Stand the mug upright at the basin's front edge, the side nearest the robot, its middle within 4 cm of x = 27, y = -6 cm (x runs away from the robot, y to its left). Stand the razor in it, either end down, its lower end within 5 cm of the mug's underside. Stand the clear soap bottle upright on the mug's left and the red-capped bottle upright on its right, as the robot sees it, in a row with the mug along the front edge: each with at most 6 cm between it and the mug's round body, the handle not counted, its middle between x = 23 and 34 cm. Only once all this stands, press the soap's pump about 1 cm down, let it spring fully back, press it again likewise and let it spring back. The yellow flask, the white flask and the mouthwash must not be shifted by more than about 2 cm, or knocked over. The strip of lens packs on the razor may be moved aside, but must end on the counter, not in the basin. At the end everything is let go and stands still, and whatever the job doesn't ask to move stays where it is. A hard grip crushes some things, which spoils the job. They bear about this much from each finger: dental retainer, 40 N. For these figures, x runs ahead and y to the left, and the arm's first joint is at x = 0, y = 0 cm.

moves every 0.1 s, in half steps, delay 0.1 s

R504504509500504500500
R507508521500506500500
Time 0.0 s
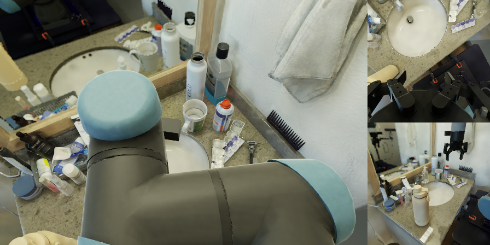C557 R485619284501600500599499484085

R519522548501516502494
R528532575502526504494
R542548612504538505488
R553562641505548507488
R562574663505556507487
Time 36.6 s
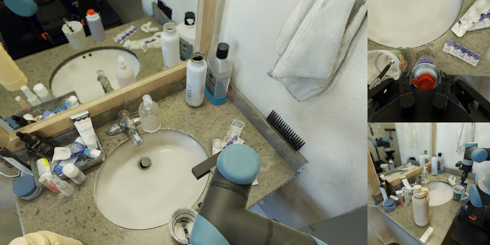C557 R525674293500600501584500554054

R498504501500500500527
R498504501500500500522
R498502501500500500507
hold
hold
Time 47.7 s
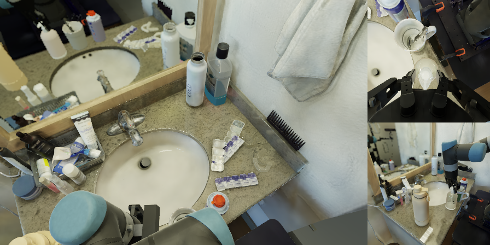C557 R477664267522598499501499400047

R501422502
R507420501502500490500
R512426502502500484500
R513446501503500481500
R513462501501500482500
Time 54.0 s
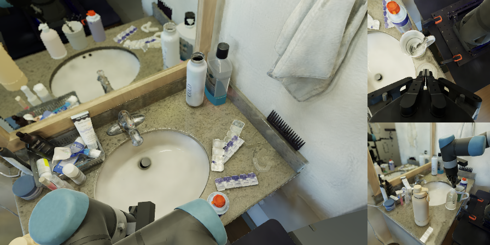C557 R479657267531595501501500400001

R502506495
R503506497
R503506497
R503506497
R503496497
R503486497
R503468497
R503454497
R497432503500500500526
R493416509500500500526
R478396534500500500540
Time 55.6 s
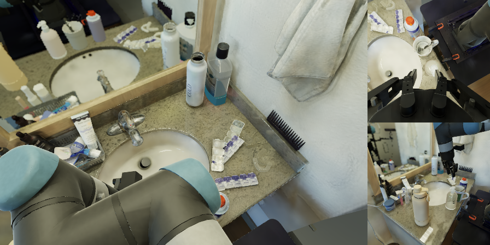C557 R474636275531595500501500400047

R472454545500500500531
R479468533500500500519
R487480521500500500506
R492488512
R496494506
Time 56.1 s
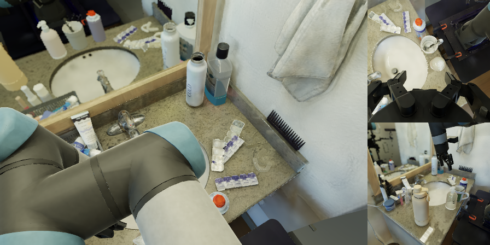C557 R470629282531595500501500400085

R497498503
R498500501
hold
hold
hold
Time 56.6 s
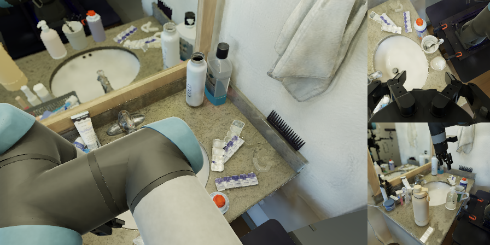C557 R469628283531595500501500400085

hold
hold
hold
hold
hold
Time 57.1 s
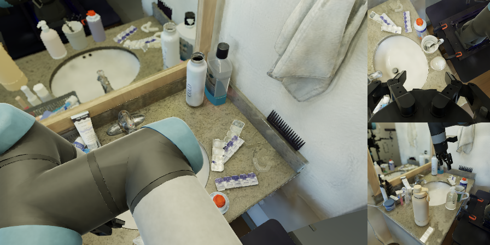C557 R469628283531595500501500400085

hold
hold
hold
hold
hold
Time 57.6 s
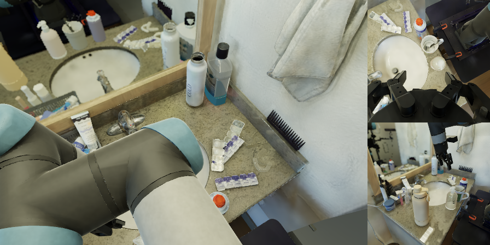C557 R470628283531595500501500400085

done
